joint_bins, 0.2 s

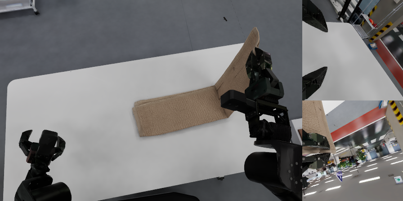R joints -3 -54 6 -140 28 62 16, 558 -398 403, 97 -21 -12, 4 -36 93, 10. L joints 5 8 1 -117 -46 51 -34, 501 350 77, 76 16 -63, -25 -83 -50, 95. Camera 222 -36 999, 36 -5 -93, -14 -99 0

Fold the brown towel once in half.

113 125 156 123 141 143 128 0 128 128 128 128 128 128 128 255
